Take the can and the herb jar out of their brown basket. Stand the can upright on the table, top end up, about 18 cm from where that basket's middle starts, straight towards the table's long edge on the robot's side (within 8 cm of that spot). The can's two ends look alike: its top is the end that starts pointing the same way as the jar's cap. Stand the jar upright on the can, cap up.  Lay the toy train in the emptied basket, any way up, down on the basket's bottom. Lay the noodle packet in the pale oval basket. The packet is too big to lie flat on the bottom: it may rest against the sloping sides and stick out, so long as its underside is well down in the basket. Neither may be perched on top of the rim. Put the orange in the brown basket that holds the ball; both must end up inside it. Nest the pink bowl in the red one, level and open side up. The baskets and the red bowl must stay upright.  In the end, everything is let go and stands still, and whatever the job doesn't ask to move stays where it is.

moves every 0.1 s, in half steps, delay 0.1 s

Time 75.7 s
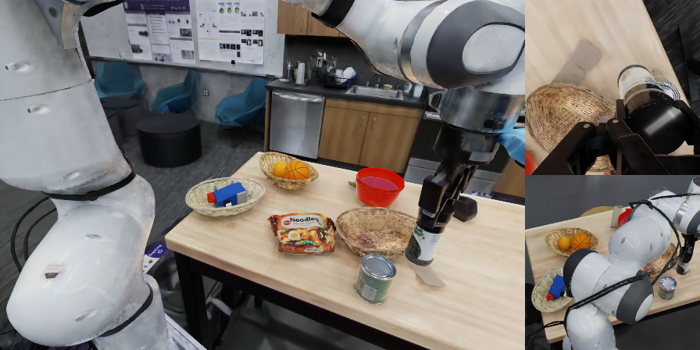C530 R575575342500600499420499441050e460483320

R445488509
R457492508
R466498506
R476498506
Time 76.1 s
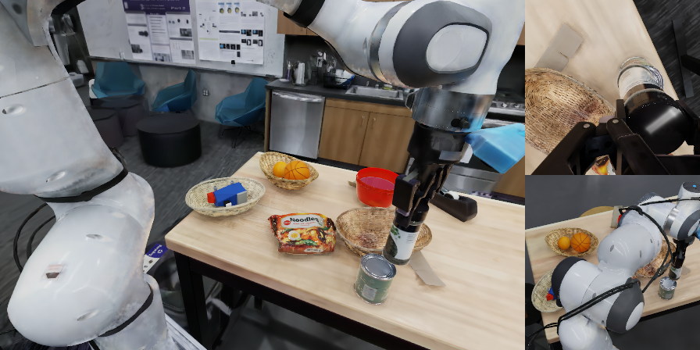C530 R565576343499600498420498441050e452482320

R484496507
R491494508
R495494509
R498498509
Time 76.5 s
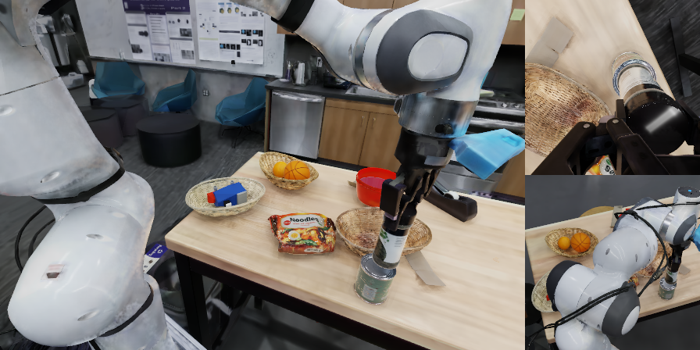C530 R561578343499600498419498441050e449482319

R501498508
R504494508
R506490508
R509484508
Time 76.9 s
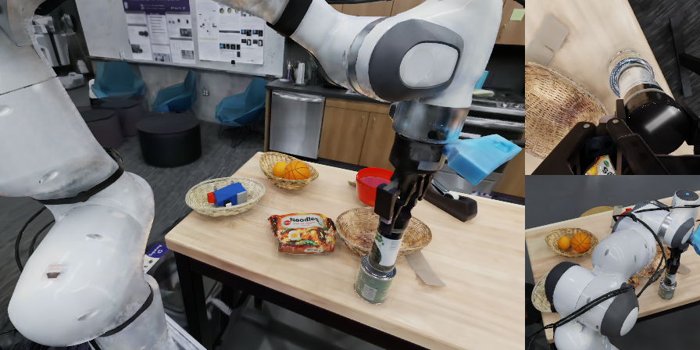C530 R560580343499600498419498441050e448482319

R511482509
R512482507
R512482507
R510484506
